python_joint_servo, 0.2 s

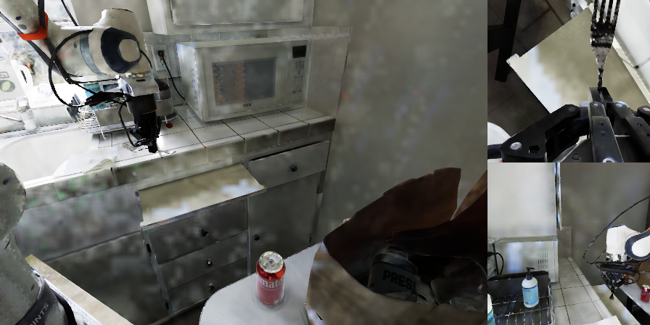R joints 18 -6 0 -143 -1 135 91, 434 143 269, 0 -1 -100, 96 30 0, 5. Camera 1 -410 576, 76 42 -50, 47 -88 -3
arm.servo_j([0.317, -0.110, 0.003, -2.489, -0.022, 2.364, 1.595])
arm.gripper.move(0.005)

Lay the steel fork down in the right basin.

arm.servo_j([0.360, -0.132, 0.047, -2.461, -0.001, 2.313, 1.624])
arm.gripper.move(0.000)
